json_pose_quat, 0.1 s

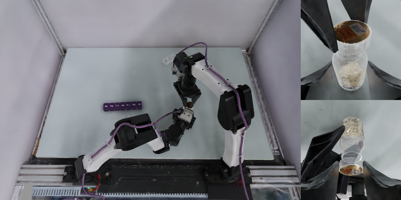R 309 -150 112, -1 -1 -100, 37 -93 0, 39. L 298 -153 49, 89 -45 2, -45 -89 -2, 50. Camera -177 14 963, 51 2 -86, 1 -100 -1
{"right": {"position": [0.309, -0.150, 0.112], "rotation": [0.002, 0.982, 0.187, -0.006], "gripper": 0.039}, "left": {"position": [0.298, -0.153, 0.049], "rotation": [0.158, 0.680, -0.169, 0.696], "gripper": 0.050}}

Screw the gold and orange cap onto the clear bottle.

{"right": {"position": [0.313, -0.150, 0.095], "gripper": 0.032}, "left": {"rotation": [0.157, 0.680, -0.169, 0.696], "gripper": 0.010}}
